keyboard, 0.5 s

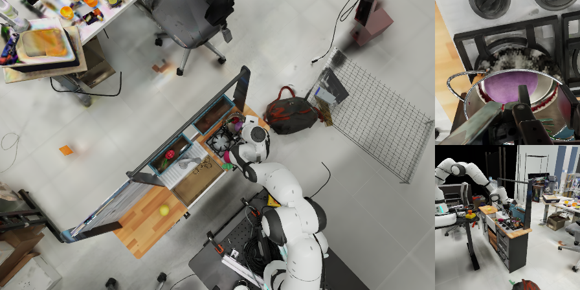R 130 1370 330, -14 95 26, -83 3 -55, 32. Camera 1499, 0 98 18, 100 0 0

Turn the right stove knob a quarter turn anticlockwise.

> d36 f3 s9 k4 e21 j1 x10
